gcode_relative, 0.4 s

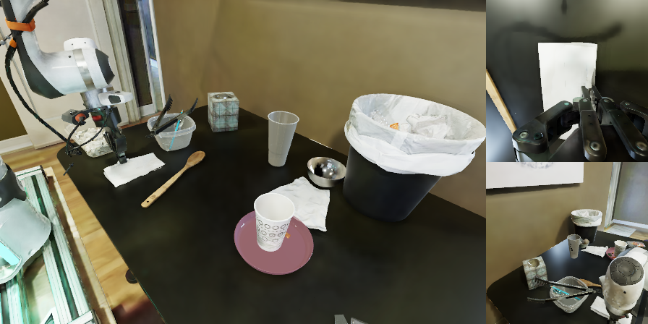R 280 261 32, 2 -29 -96, -7 95 -29, 9. Camera 120 -491 501, 56 61 -56, 76 -64 5

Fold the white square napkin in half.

G91 G1 X0.1 Y0.5 Z0.2 A0.1 B0.0 C0.0 S25.7
